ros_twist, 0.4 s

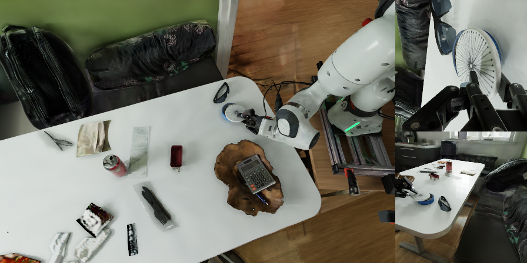R 455 8 41, 62 -57 -55, -40 37 -84, 29. Camera 630 518 878, 3 -45 -89, -100 -6 0

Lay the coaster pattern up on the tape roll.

twist: {linear: {x: -0.002, y: 0.002, z: -0.013}, angular: {x: 0.00, y: 0.00, z: 0.00}}
gripper: {position: 0.029}
